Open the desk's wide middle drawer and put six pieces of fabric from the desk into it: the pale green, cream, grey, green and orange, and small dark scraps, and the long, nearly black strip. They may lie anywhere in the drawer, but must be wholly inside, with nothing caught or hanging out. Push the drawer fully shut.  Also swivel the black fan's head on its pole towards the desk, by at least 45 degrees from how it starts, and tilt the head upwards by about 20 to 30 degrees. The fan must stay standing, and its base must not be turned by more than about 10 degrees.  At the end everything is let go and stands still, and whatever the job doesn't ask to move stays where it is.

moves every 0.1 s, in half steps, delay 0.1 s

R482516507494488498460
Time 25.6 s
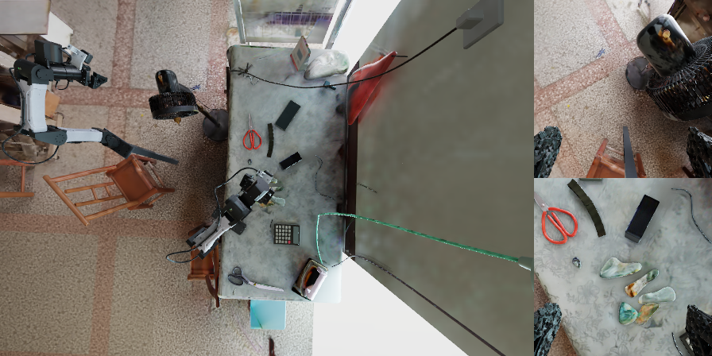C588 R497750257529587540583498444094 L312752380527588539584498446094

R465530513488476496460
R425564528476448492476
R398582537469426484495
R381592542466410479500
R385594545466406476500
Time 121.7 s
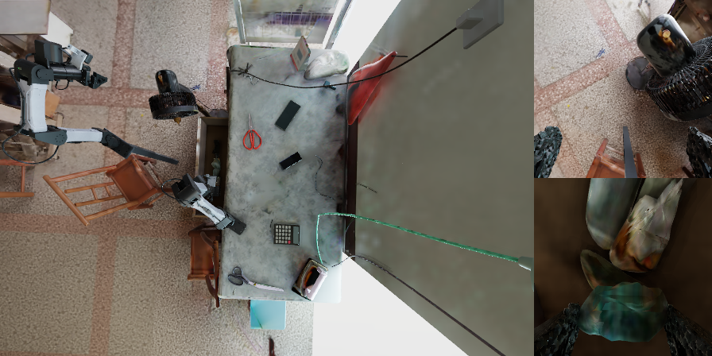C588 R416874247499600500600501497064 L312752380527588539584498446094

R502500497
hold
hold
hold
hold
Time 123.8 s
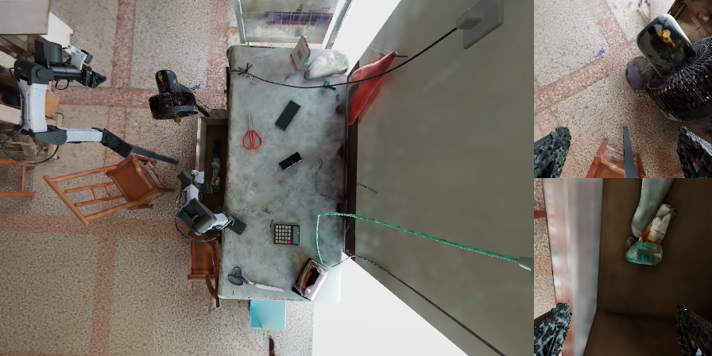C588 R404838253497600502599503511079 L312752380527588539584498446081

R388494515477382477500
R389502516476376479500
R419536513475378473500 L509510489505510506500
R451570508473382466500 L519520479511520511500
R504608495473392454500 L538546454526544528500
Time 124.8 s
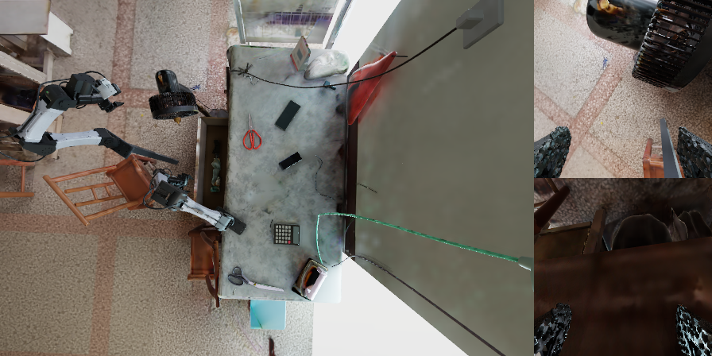C588 R385861255541591489523502597079 L325769360526587542542529414081

R641502517500478480500 L570560455569580545500
R663486515501484473500 L570558455570578544500
R677482513501486466500 L572556452569578541500
R681484511501486463500 L576558450569580541500
R680482512501484463500 L580566445568580542500
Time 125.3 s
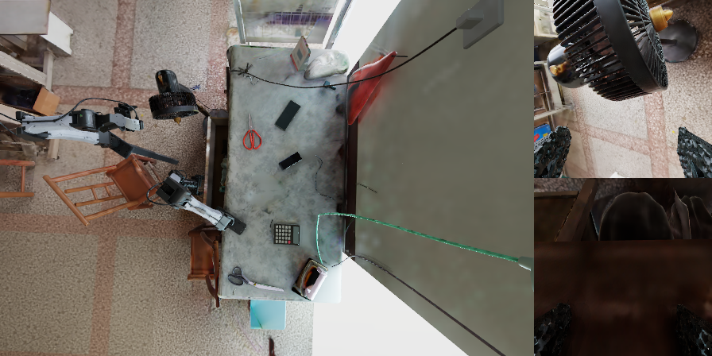C588 R406865255547588491512503599079 L339786344531578554475561425081

R675482511502484464500 L582566442565582543500
R664478510503484467500 L585572449562582540500
R653478512503484470500 L587578459560580536500
R627476512504486475500 L581586489550566526500
R609474513505488481500 L576586513541554516500
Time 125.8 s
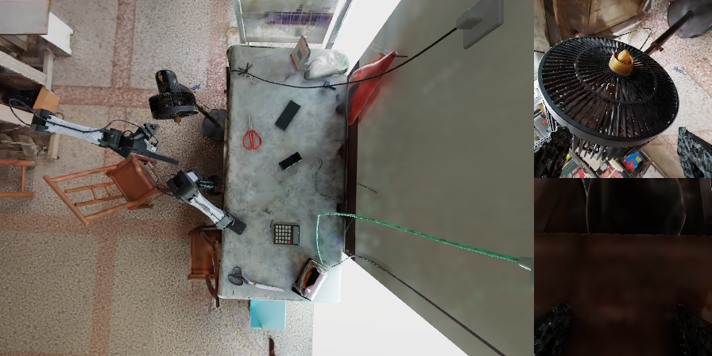C588 R433867254558581492508504600079 L353806331540571559426562475081

R593474514505488486500 L568576540529534502500
R585474515506490489500 L562566558519520492500
R577474514505490486500 L554552557513514487500
R572474515507490485500 L550542546509512485500
R561474516507490485500 L544524531507510485500
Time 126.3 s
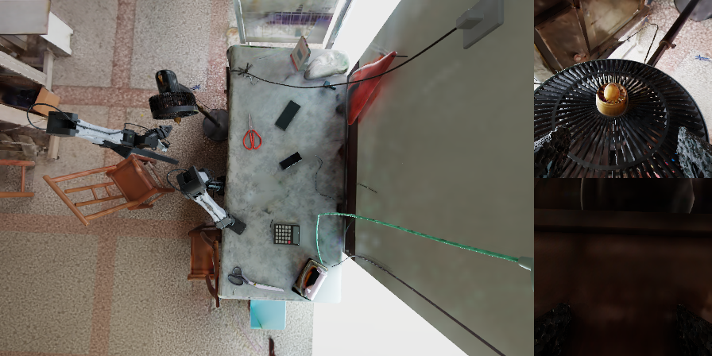C588 R445867254558581493506504600079 L360824339544566561419558496081

R562472508506494482500 L537514521504508488500
R562468502504496478500 L524502511503506490500
R560466498502496474500 L512502507502504494500
R560466494501496473500 L502504504
R560466494501496473500 L496508505
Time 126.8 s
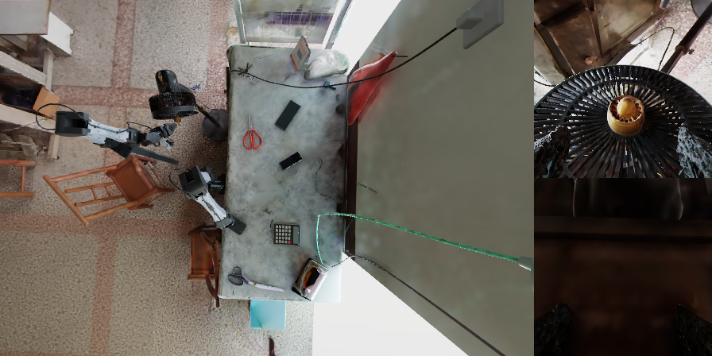C588 R446868256554584496505501600079 L366826342551562560423564500081

R560464494501496473500 L492510507
R560464494501496473500 L492510507
R560464494499496472500 L494510505
R560464494499496472500 L496506502
R560464494499496472500
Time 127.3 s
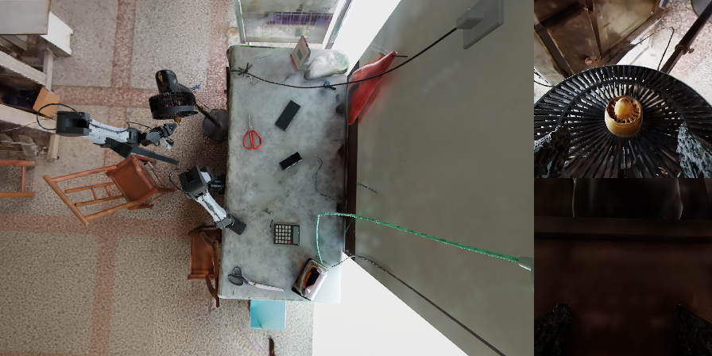C588 R446868256554584496505501600079 L366827342551562560422563500081

R560464494499496472500
R560464494499496472500
R548462494500496474500 L501504508503498502489
R532460494500496477500 L505508516505496506489
R498452496501496483500 L513516533507492508495
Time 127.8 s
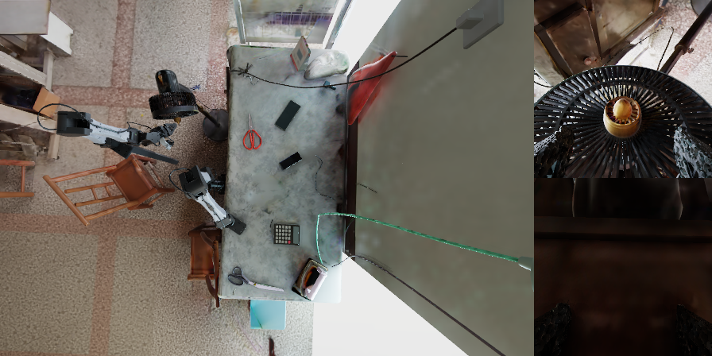C588 R446868256554584496505501600079 L365828343550562560422562501073

R464446495500496487500 L524516544510490507500
R432442496499496494500 L536510545509492502500
R405446505502500507500 L540506543508496496500
R400434499502506517500 L536502535506498495500
R403422488497508523500 L536500528505500494500
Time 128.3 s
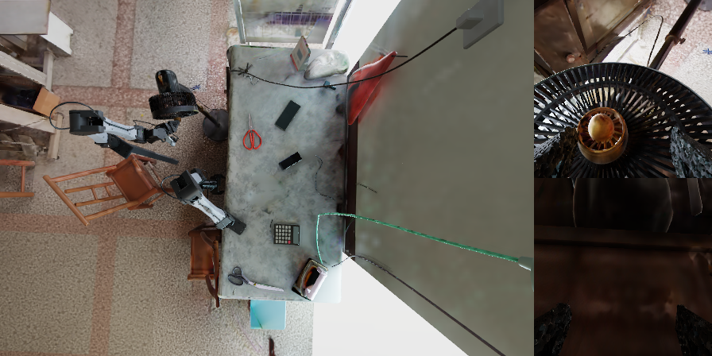C588 R434862257555584500500500600079 L367834350543564564418557499070

R420392479497508530500 L530498520504500495500
R436372476496506535500 L527496514
R455356470496506538500 L524492506
R469354461494504538500 L523490503
R485376453490500530500 L522490501
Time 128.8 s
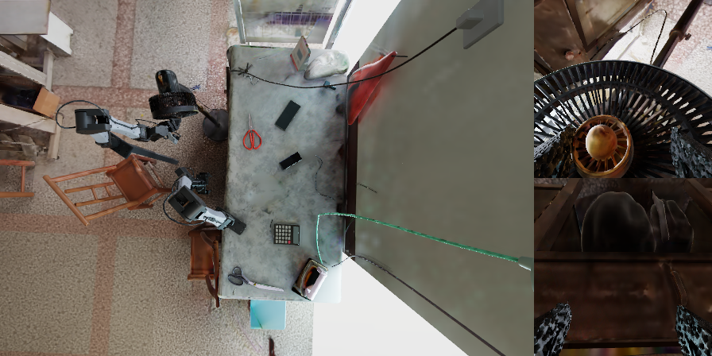C588 R417841258533594503503495600079 L369836353543563565418557499070

R494396452486498525500 L520490500
R500430457485498516500 L519492502
R499448469489496511500 L519492502
R496464482493496510500 L514492501
R495472494498496509500 L508496499
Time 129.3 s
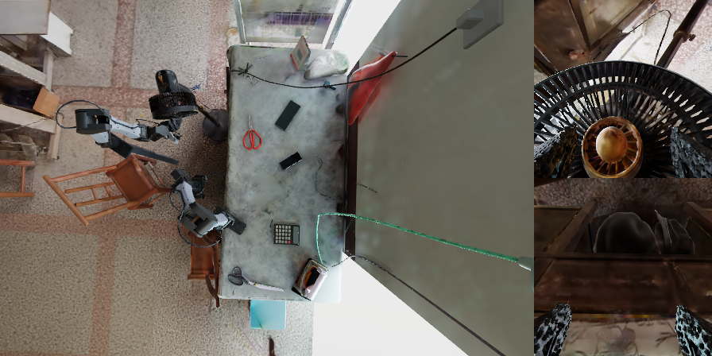C588 R415826252521598499504500600079 L370835353544562565419558500070

R493476500501498508500
R493478502502498507500
R494480505502498507500
R494480505502498507500
R494482505502498507500
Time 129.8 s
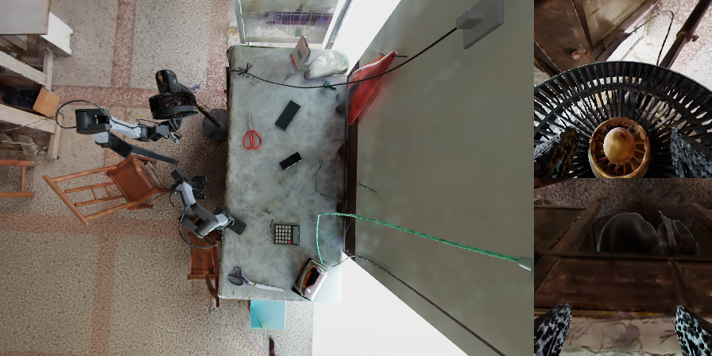C588 R415824251520598498504502600079 L371834353544561565419559500070

R498490503
hold
hold
hold
L500500500500500500495
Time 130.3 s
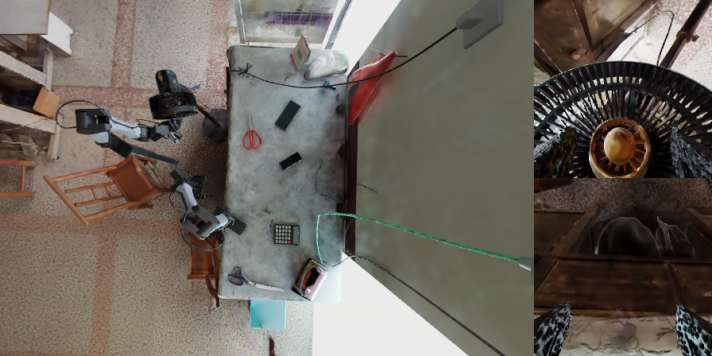C588 R414822252518598499503501600079 L371834353544561565419559500070

L500500500500500500495
L500500500500500500490
L500500500500500500490
L500500500500500500490
L500500500500500500490
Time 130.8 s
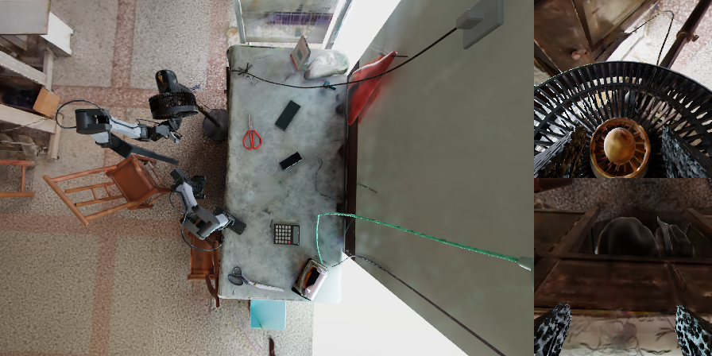C588 R414822252518598499503501600079 L371834353544561565419559500057

L500500500500500500490
L500500500500500500490
L500500500500500500490
L497502500499500502490
L497502500499500502490
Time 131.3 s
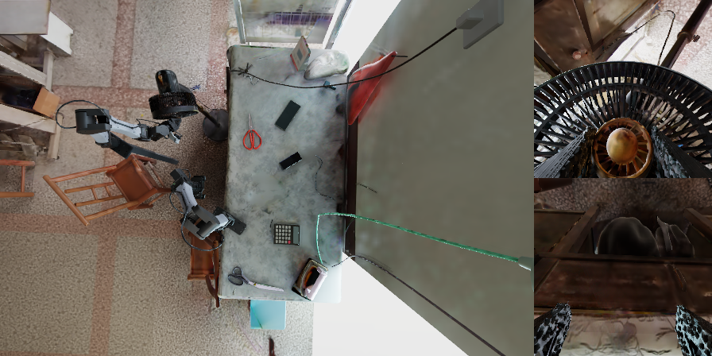C588 R414822252518598499503501600079 L372834353545561565419559500043

L497502500499500502495
L497502500499500502495
L497502500499500502495
L497502500499500502505
L497502500
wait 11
L504496501497496500500
L512492501496492499500
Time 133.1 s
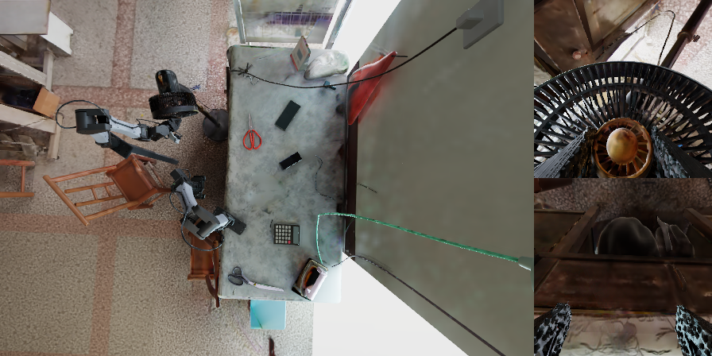C588 R414822252518598499503501600079 L372834353545561565419559500043

L529482502490480497500
L539474502485472496500
L545466507485464493500
L550458511487460490500
L549454515489458489500
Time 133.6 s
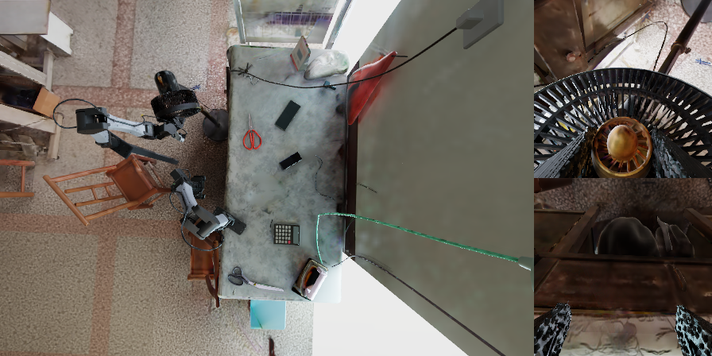C588 R414822252518598499503501600079 L378833353537569562420557483043

L548450519490456487500
L547448524491456485500
L548446527491454485500
L544446531491454483500
L543444536491454483500
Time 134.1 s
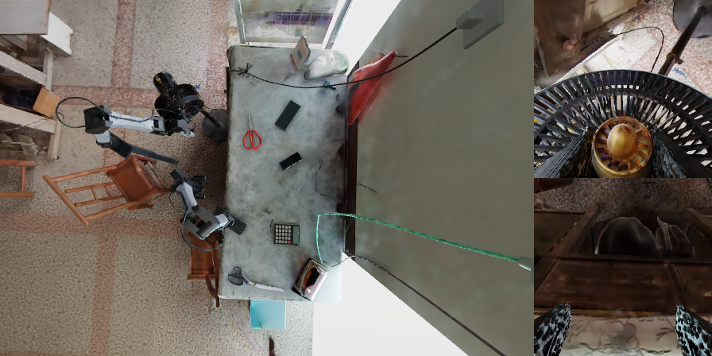C588 R414822252518598499503501600079 L389827357525575561429557458043

L539442541492452481500
L539442545493452480500
L533442548493450480500
L530440553494450478500
L528438559496448476500
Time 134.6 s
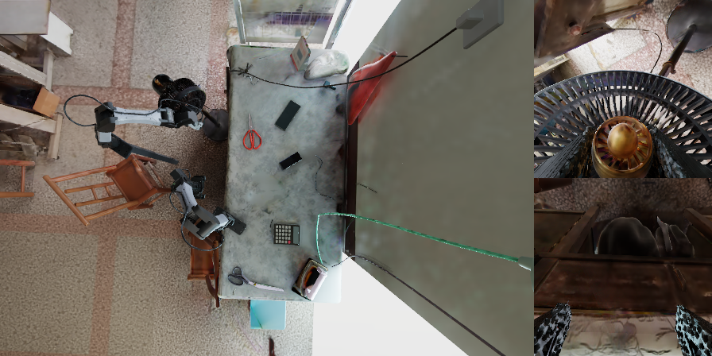C588 R414822252518598499503501600079 L398821363515581557446555436043

L522438563496448476500
L516442561499450479500
L510446556500454480500
L502454547504462485500
L496460538507470488500
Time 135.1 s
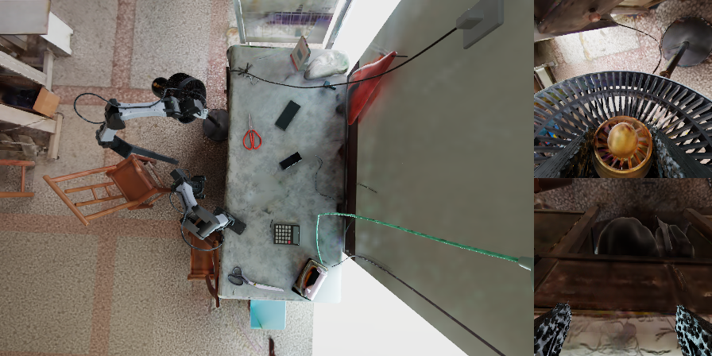C588 R414822252518598499503501600079 L404816371510584553469553421043

L494468531507476490500
L492472527510480493500
L493474525510482493500
L494476524510484493500
L494476524510484493500
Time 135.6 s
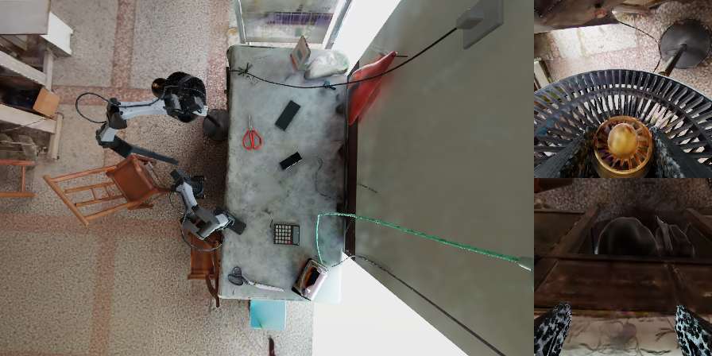C588 R414822252518598499503501600079 L404814372509585552474552419043

L494476524510484493500
L494476524510484493500
L497478523510486493500
L499482522512488494500
L500486520511490496500
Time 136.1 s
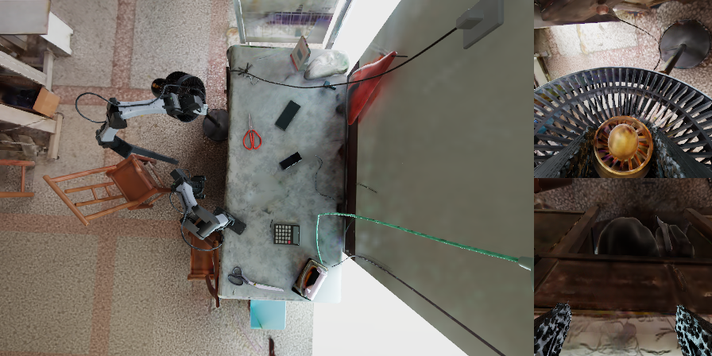C588 R414822252518598499503501600079 L403813373508585552477552418043

L501488516511494496500
L503488515510496497500
L503490512510500497500
L503492510508500499500
L504492508507502500500
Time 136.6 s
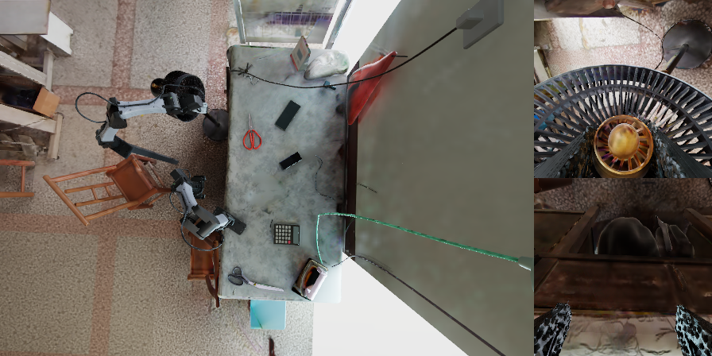C588 R414822252518598499503501600079 L402812374507584554482554418043

L505494506506504499500
L505494504504504501500
L505494504504504501500
L505494504504504501540
L505494504504504501540
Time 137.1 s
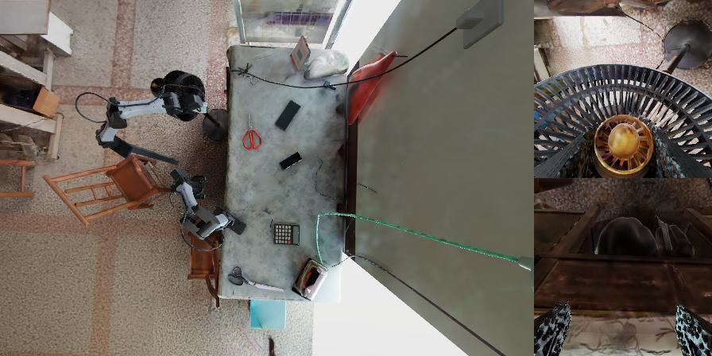C588 R414822252518598499503501600079 L402812375506583556483556419051

L505502494497506500525
L501518476485510503500
L501520473482510504500
L499522472482510504500
L500510464482510504500
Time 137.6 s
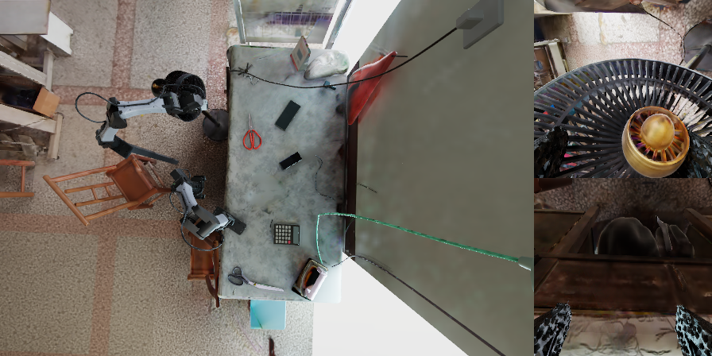C588 R414822252518598499503501600079 L403809378506577563486563424084

L500500457482508504500
L501478440484508501500
L501454420486508502500
L499456386500514497500
L503462356515520491500
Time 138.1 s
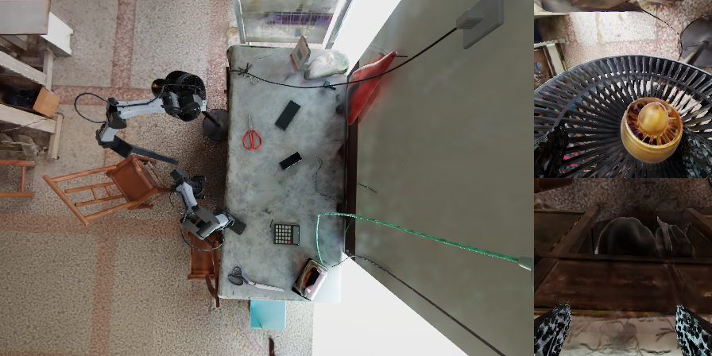C588 R414823252518598499503501600079 L402806376505578562482562424084

L504482347523522487500
L519498361525522481500
L525506406518514476500
L522508439511506479500
L520500467503502480500
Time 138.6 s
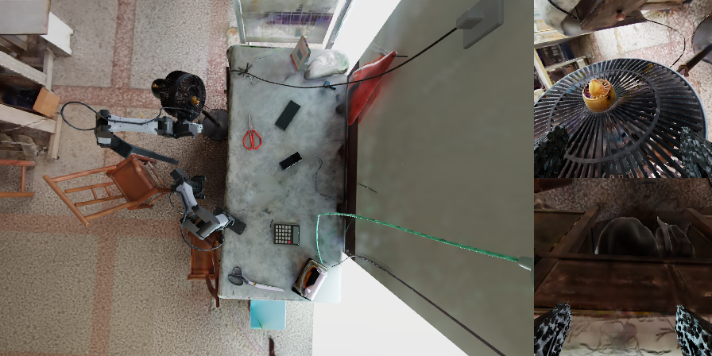C588 R414823252518598499503501600079 L400803352515567573470573439084

L518494476497500480500
L514498475494500485500
L512502474493500487500
L512504474491500488500
L511506473489502489500
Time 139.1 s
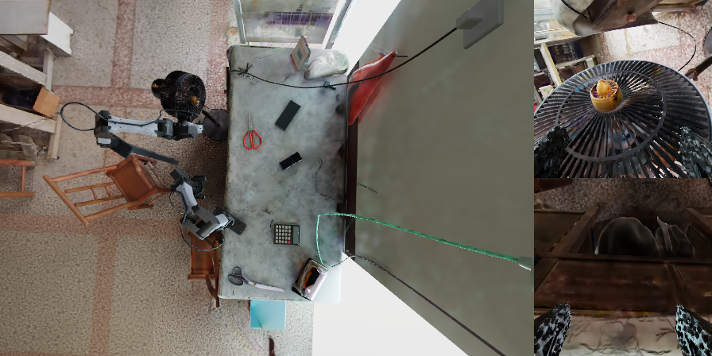C588 R414823252518598499503501600079 L401802352517563576474577442084

L511506473490502490500
L508506476490504493500
L507508480492504497500
L503508490494502501500
L500506497
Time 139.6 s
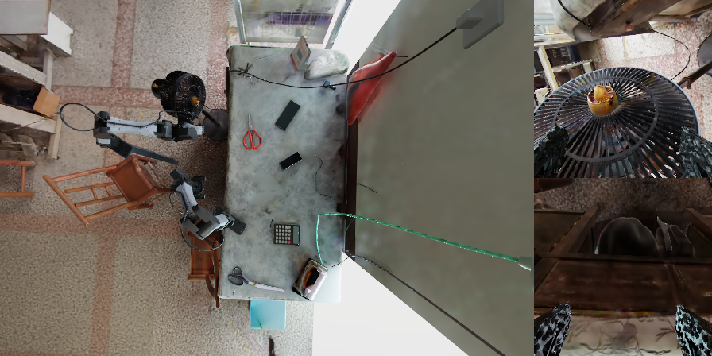C588 R414823252518598499503501600079 L402802349521564574477577440084

L500504500
hold
hold
hold
hold
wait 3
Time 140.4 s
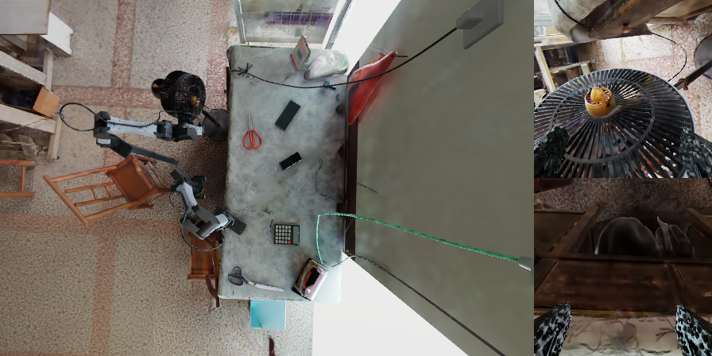C588 R414823252518598499503501600079 L403802349521565573478576439084

L499504502
L499506502
L499506502
L499506502
L499506502
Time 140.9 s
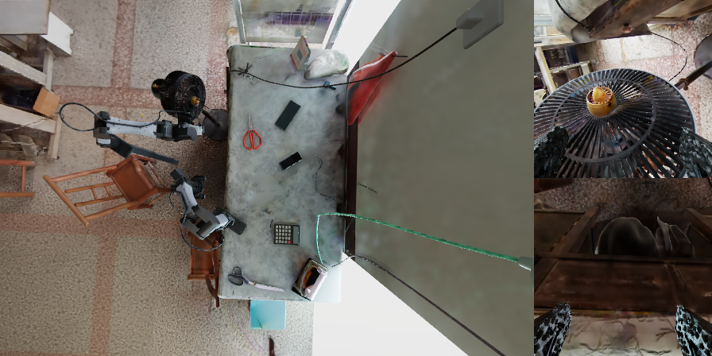C588 R414823252518598499503501600079 L403802349521565573478576439084

L499506502
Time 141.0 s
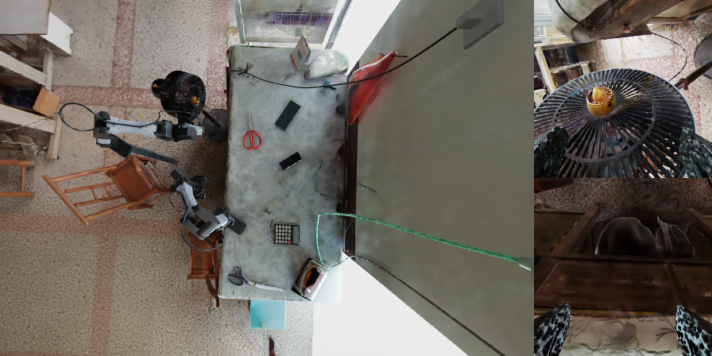C588 R414823252518598499503501600079 L403802349521565573478576439084

done
